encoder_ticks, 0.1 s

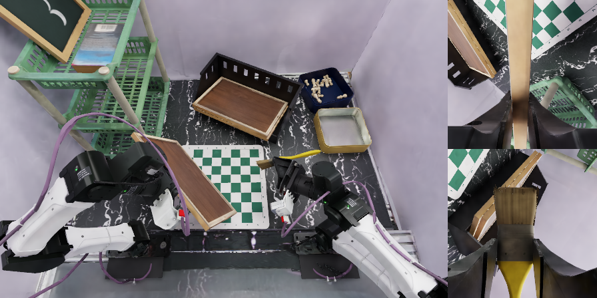R joints 32 27 22 -23 -20 -113, 204 -145 181, 53 73 -43, 5 48 88, 37. L joints -62 58 87 -90 0 84, 115 167 297, 26 -43 -86, -50 71 -50, 14. Camera -183 15 948, 50 1 -86, -1 -100 -2
2411,2356,2300,1789,1817,763,37,1347,2707,3039,1024,2044,3003,14

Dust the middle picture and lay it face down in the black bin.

2493,2434,2355,1786,1815,808,0,1454,2723,3045,1084,2151,3203,0
